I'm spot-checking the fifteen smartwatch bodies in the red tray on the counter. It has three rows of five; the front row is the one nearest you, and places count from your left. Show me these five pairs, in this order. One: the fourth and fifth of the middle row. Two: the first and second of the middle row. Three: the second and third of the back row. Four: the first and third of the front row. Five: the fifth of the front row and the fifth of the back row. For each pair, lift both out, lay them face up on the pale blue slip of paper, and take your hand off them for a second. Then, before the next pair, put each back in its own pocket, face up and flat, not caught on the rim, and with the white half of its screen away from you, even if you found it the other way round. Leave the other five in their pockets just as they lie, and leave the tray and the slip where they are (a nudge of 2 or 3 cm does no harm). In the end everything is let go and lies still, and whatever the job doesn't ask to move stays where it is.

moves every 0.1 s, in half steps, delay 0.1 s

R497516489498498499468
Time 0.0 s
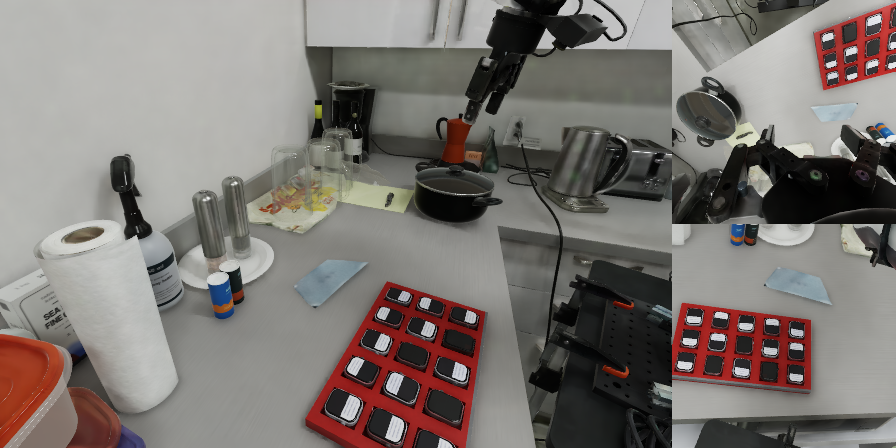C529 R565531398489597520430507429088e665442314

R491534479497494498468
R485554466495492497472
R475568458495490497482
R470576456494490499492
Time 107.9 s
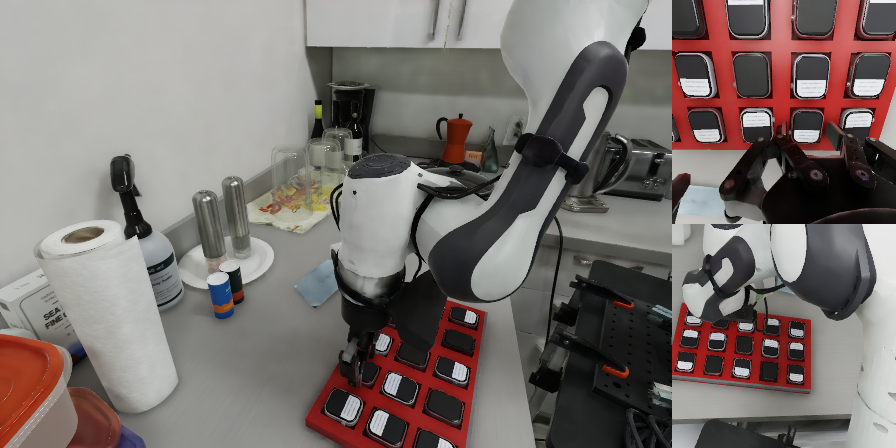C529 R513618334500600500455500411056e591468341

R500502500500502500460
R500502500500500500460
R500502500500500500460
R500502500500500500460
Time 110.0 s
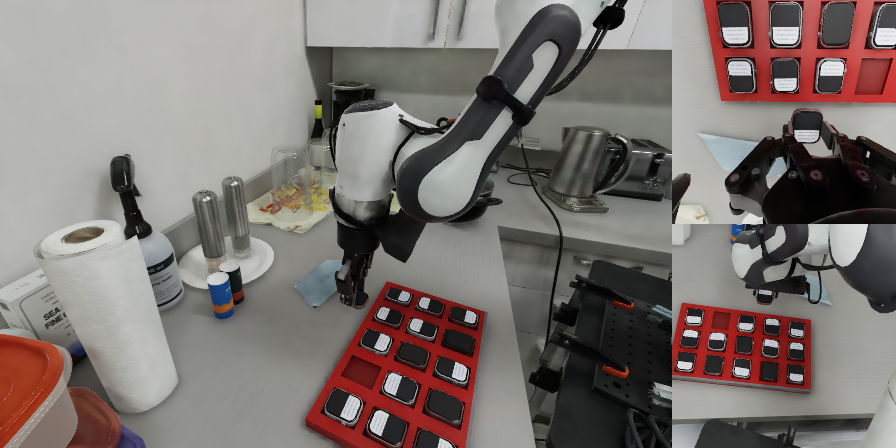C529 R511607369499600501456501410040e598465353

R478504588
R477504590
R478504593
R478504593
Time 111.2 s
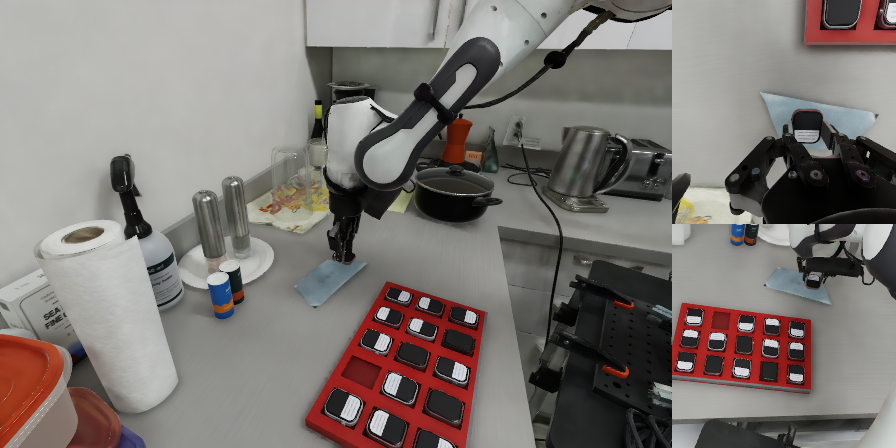C529 R507611405499600501455501411040e596477368

R486532517
R487530511
R488526505
R487520502
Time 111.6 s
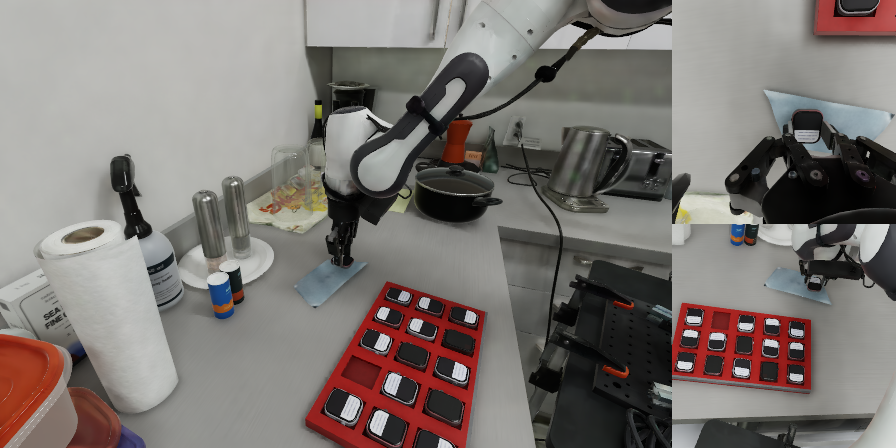C529 R506616408500600500455500411040e595481370

R487518502
R487516502
R487516502
R486516504
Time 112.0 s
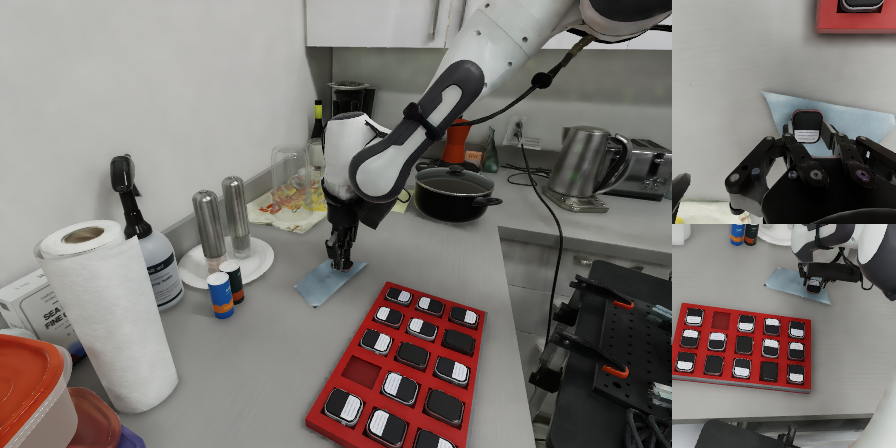C529 R506618408500600500455500411040e594483371

R486516504
R486512504
R486508504
R486504504
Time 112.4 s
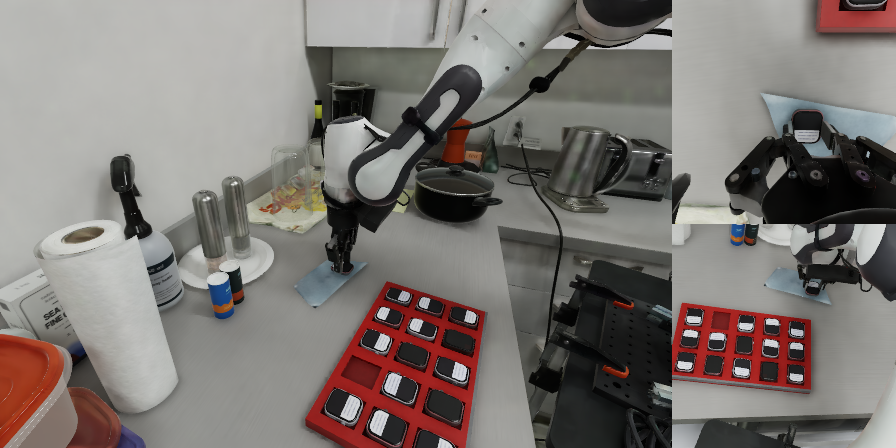C529 R506620408500600499455500411040e593484371

R486502504
R489502503
R491502500
R497502498
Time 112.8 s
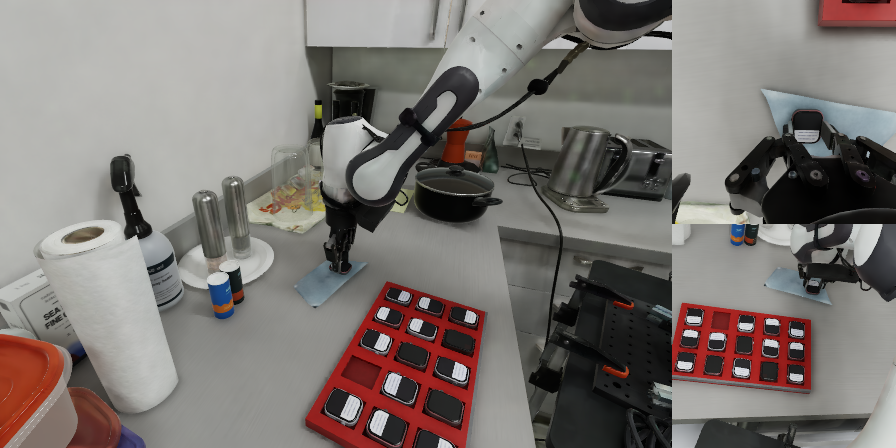C529 R505620408500600500455500411040e592485371

hold
hold
R504498500
R504498500
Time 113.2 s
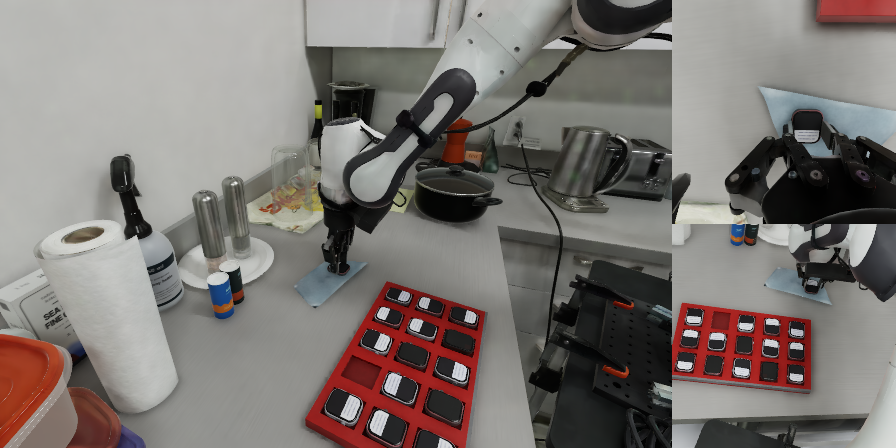C529 R504621408500600500455500411040e592486370

hold
hold
hold
hold
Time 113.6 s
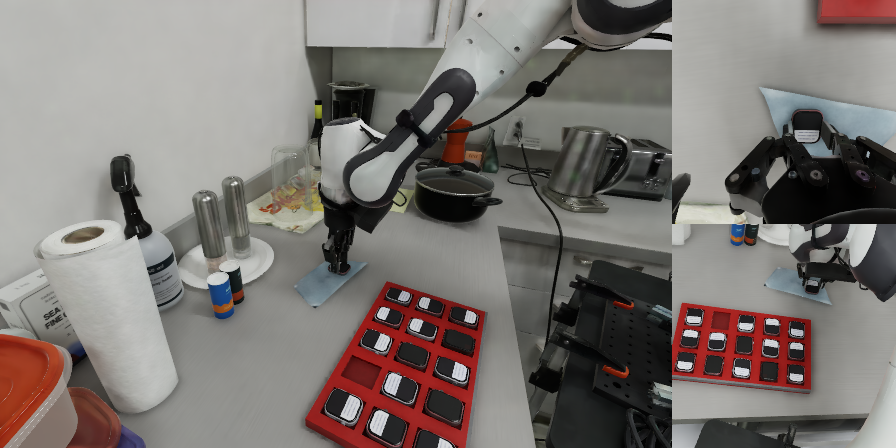C529 R505621408500600500455500411040e592486370

hold
R500498500500502500515
R500498500500502500515
R500498500500500500515
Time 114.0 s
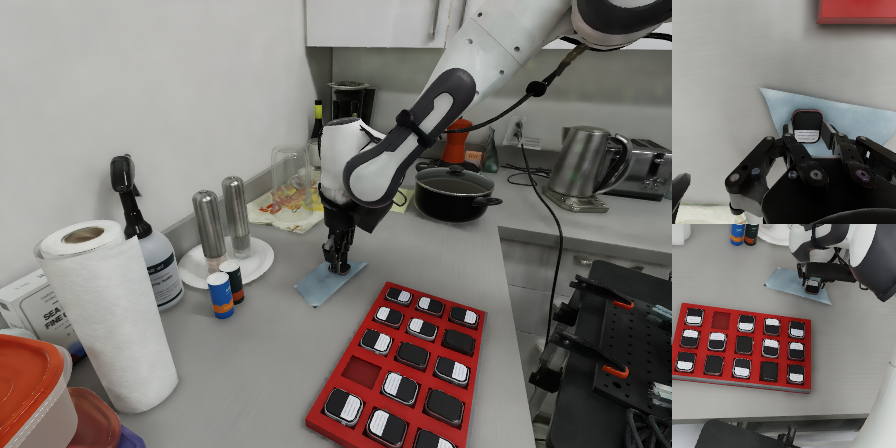C529 R505621408501600500455500411047e592486370

R501500498500500500508
R501490498
R501482498
R501462498
R501442498
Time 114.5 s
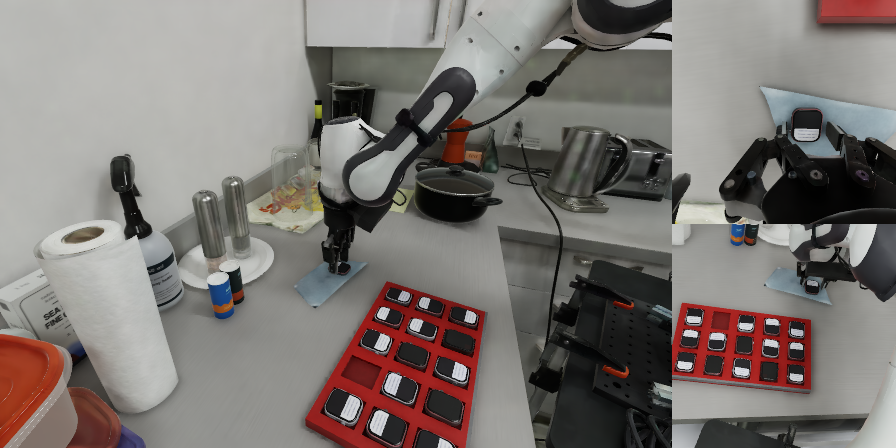C529 R504619409501600500455500411055e592485370

R506436481
R513436461
R524446438
R534456418
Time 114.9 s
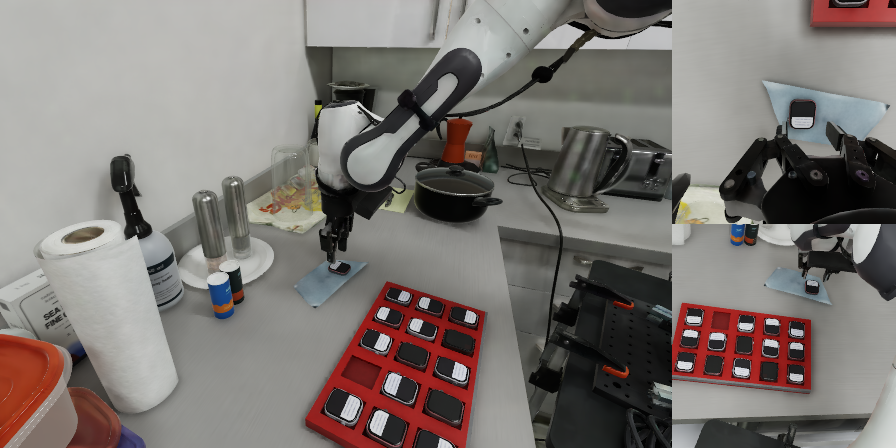C529 R503612408500600500455500410055e593481368

R541470406
R544480401
R542488400
R542492402503504504500
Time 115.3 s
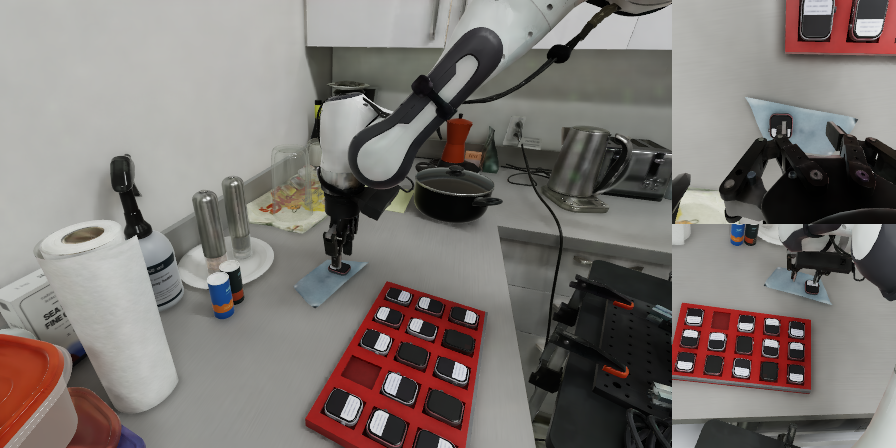C529 R507608394502600499456500410055e596474363

R541492403503504504500
R540492405502504505500
R539490407503502506500
R539490410503502506500
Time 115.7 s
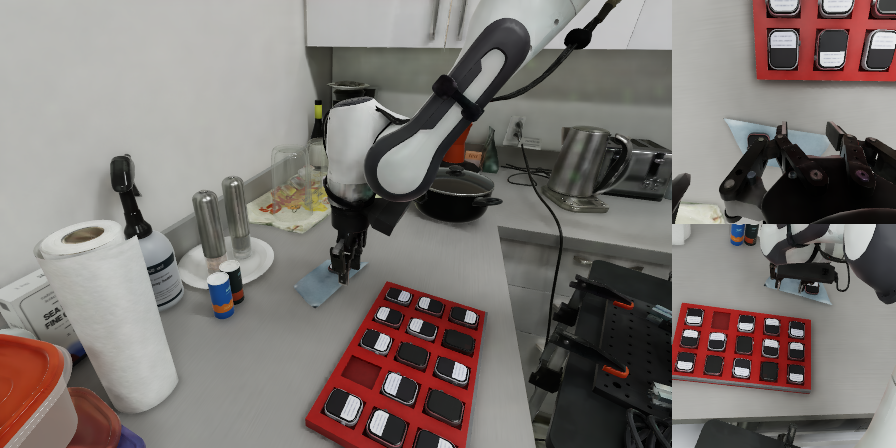C529 R511608380502600498456499410055e597469358

R540490408504502505500
R539490410
R538490409504502505500
R537490410504502505500
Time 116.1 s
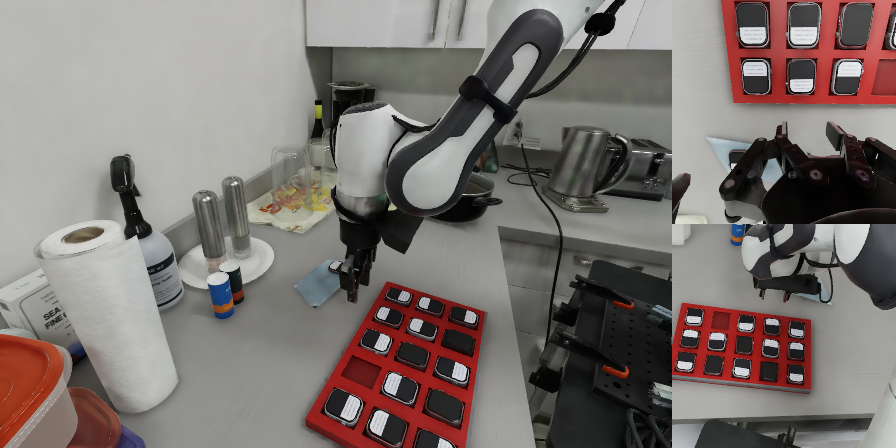C529 R514608367502600498455499410055e598465353

R537498413504502505500
R536504419504502505500
R529504441504500505500
R526510450503500506500
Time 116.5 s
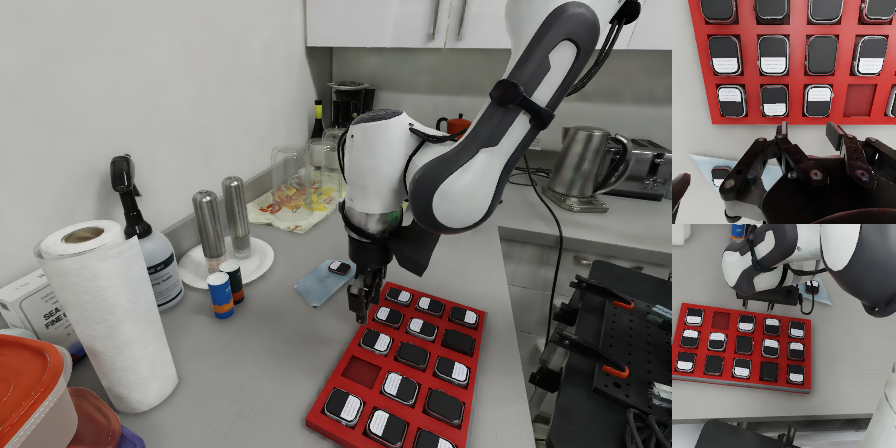C529 R518610355503600498455500411055e599463349

R522512462503500506500
R520512468503500506500
R514518478504500505500
R511520485504500505500
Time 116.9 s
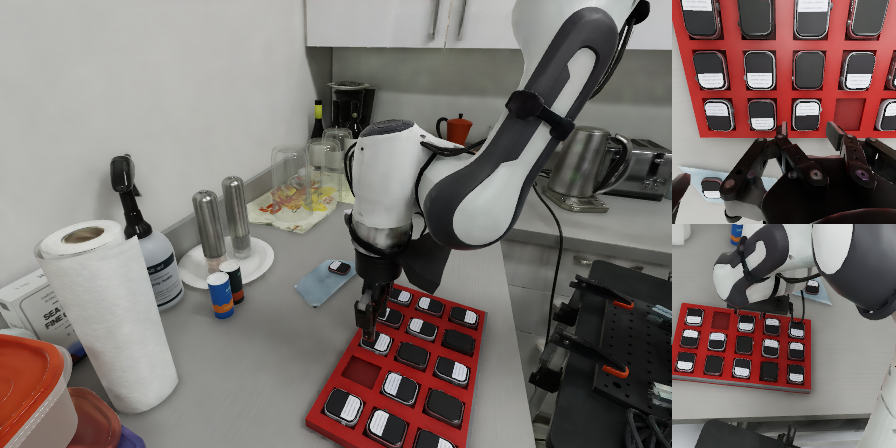C529 R520611351502600498455499411055e598463347

R507524492504500505500
R504522497503500506500
R503524499503500506500
R503526499503500506500
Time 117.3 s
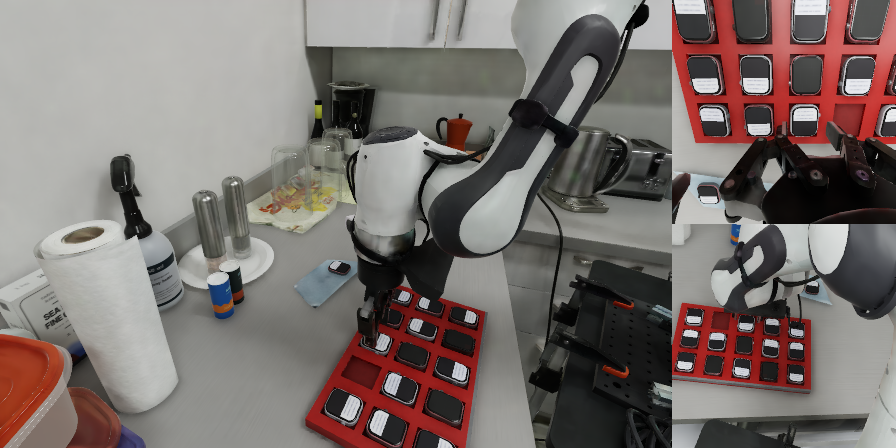C529 R520614349502600498455500411055e597464347

R503524499504500505500
R504524497
R502520497
R499516497503500506500
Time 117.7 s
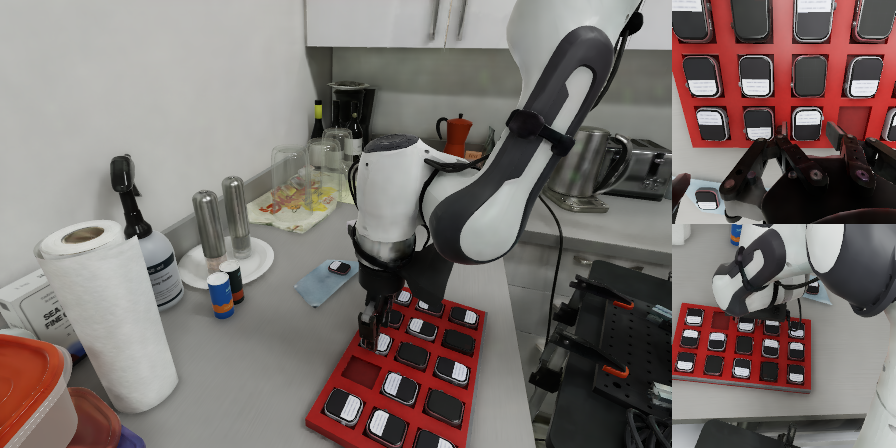C529 R521616350503600499455500411055e596465347

R497512498503500506500
R498510499503500506500
R498508499
R499508497
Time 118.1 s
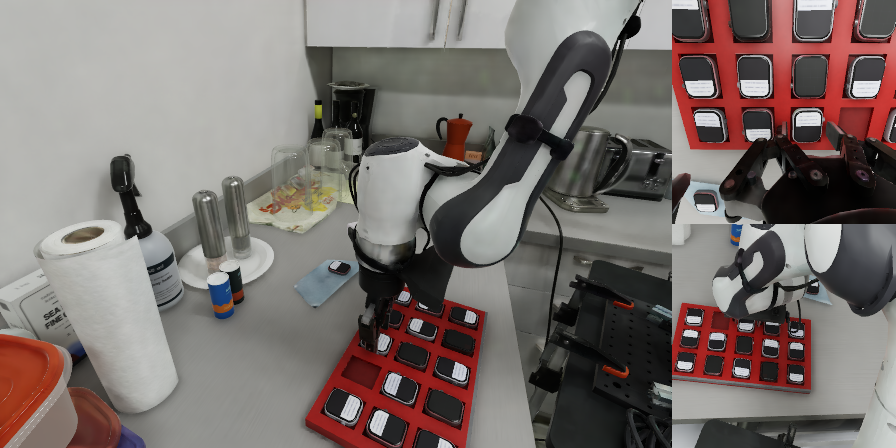C529 R521617350502600499455500411055e596465347

R499506497
R502506497
R504504497
hold
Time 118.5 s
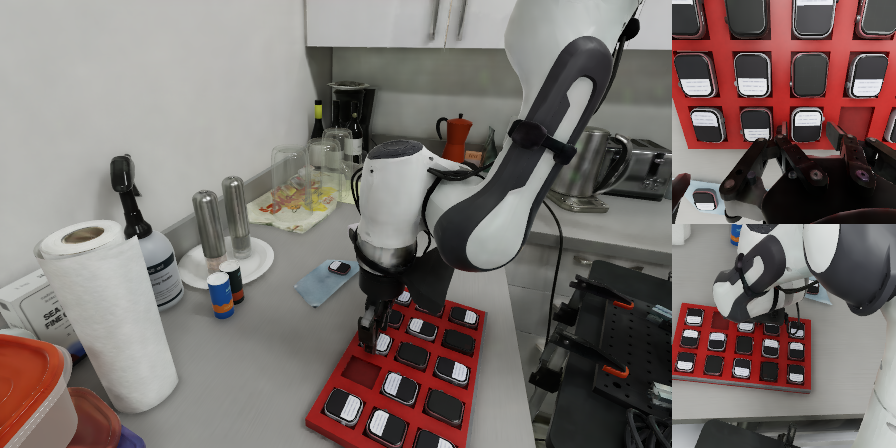C529 R521618349500600500455500411055e595465347

hold
hold
hold
hold
R500500500500500500460
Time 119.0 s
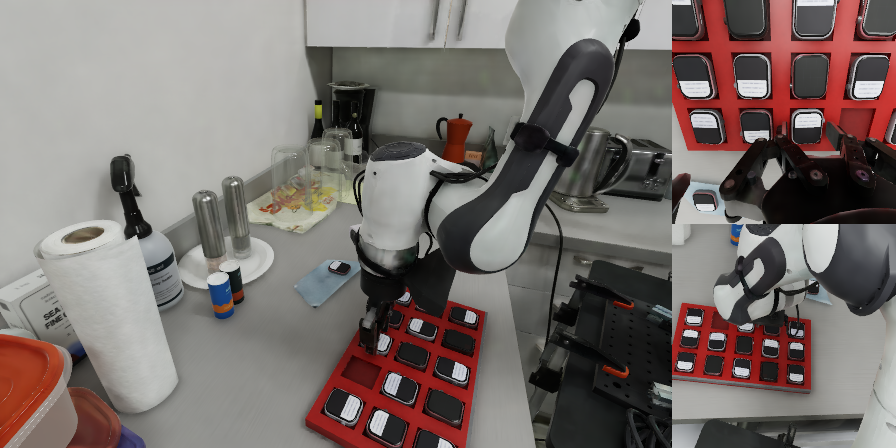C529 R521618349500600500455500411055e595466347

R500500500500500500460
R500500500500500500460
R500500500500500500460
R500500500500500500460
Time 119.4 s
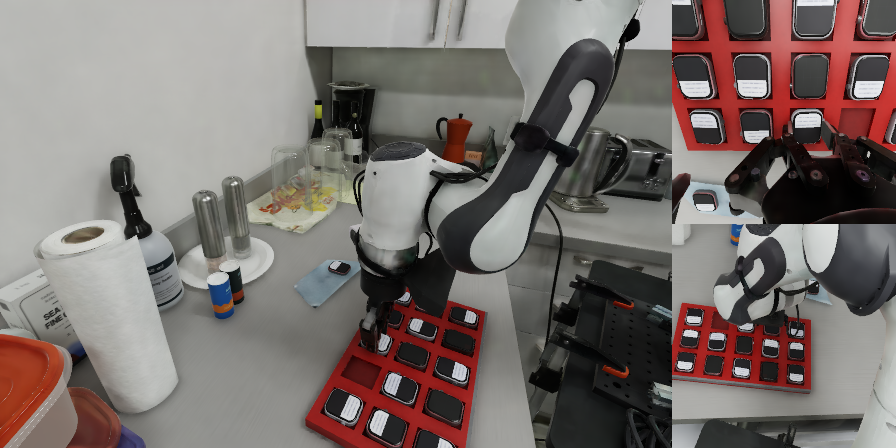C529 R521618349500600500455500411041e595465347

R500500500500500500460
R500490500
R500480500
R500460500
R500440500
R497438510499484497490
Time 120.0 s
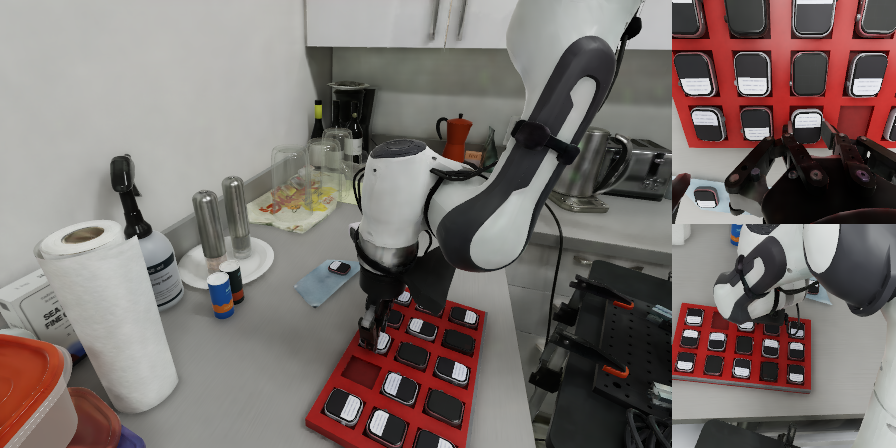C529 R520616350499600500455500411041e596465347

R496446519498468495490
R489456533498454495490
R479468546497448494490
R469478556496444495490
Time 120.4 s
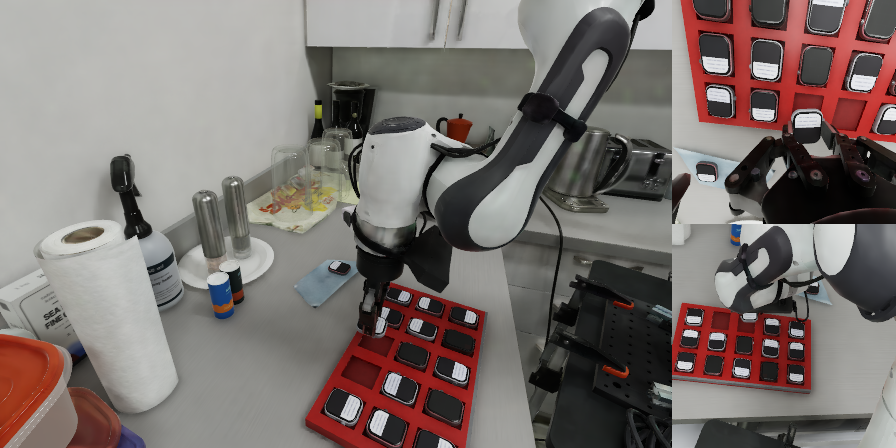C529 R518609353498600501471501404041e600462348

R462486559497442496490
R456494558497442496490
R453502554496442495490
R450506552496442495490
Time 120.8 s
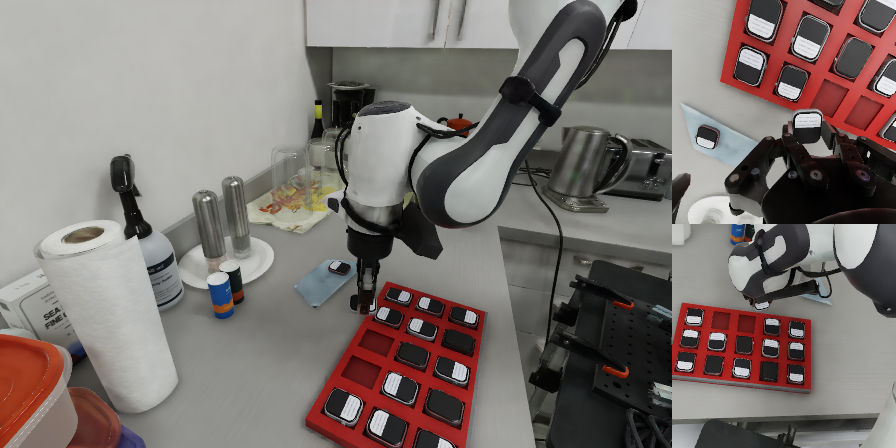C529 R514606361498600502495502400041e600462352

R449508554496442495490
R449508554496442495490
R448506556496440495490
R446506555496440495490
